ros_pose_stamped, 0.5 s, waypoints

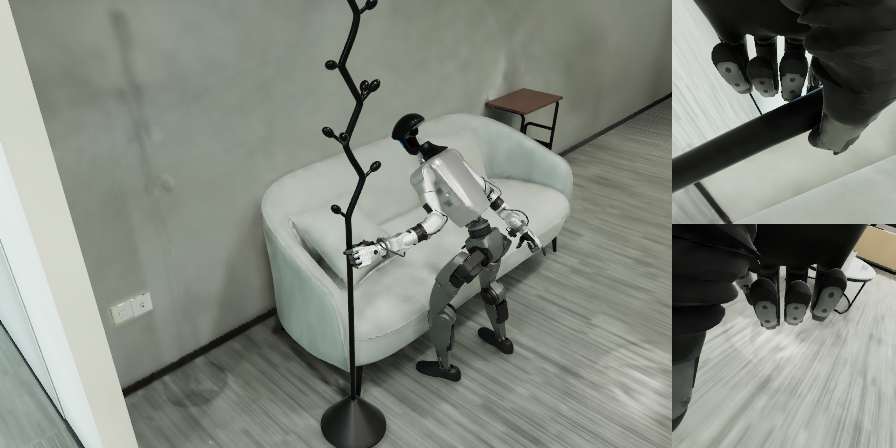R -364 -214 574, 17 -2 -99, 99 3 17, 91, tips -27 -51 133, -35 -166 122, -3 -86 83, 11 -90 81, 23 -97 75. L 106 525 852, 100 6 0, -6 100 0, 9, tips 6 87 131, 7 111 133, 8 90 84, 21 93 81, 32 98 73. Camera -759 1975 1915, 46 -74 -49, -86 -51 -3
right_pose: {position: {x: -0.3645, y: -0.2135, z: 0.5735}, orientation: {x: 0.693, y: 0.716, z: 0.051, w: 0.069}}
right_gripper: {position: 0.0910}
right_thumb: {thumb_x: -0.0267, thumb_y: -0.0508, thumb_z: 0.1327}
right_index: {index_x: -0.0346, index_y: -0.1657, index_z: 0.1220}
right_middle: {middle_x: -0.0027, middle_y: -0.0858, middle_z: 0.0833}
right_ring: {ring_x: 0.0105, ring_y: -0.0902, ring_z: 0.0811}
right_little: {little_x: 0.0230, little_y: -0.0973, little_z: 0.0752}
left_pose: {position: {x: 0.1061, y: 0.5254, z: 0.8524}, orientation: {x: -0.022, y: 0.707, z: 0.020, w: 0.706}}
left_gripper: {position: 0.0093}
left_thumb: {thumb_x: 0.0058, thumb_y: 0.0871, thumb_z: 0.1313}
left_index: {index_x: 0.0068, index_y: 0.1113, index_z: 0.1325}
left_middle: {middle_x: 0.0084, middle_y: 0.0903, middle_z: 0.0838}
left_ring: {ring_x: 0.0213, ring_y: 0.0927, ring_z: 0.0806}
left_little: {little_x: 0.0316, little_y: 0.0981, little_z: 0.0727}

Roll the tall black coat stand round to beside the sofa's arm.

right_pose: {position: {x: -0.3646, y: -0.2136, z: 0.5736}, orientation: {x: 0.693, y: 0.716, z: 0.051, w: 0.069}}
left_pose: {position: {x: 0.1133, y: 0.5402, z: 0.8421}, orientation: {x: -0.013, y: 0.707, z: 0.003, w: 0.707}}
left_gripper: {position: 0.0000}
left_thumb: {thumb_x: 0.0056, thumb_y: 0.0863, thumb_z: 0.1317}
left_index: {index_x: 0.0068, index_y: 0.1120, index_z: 0.1328}
left_middle: {middle_x: 0.0086, middle_y: 0.0902, middle_z: 0.0842}
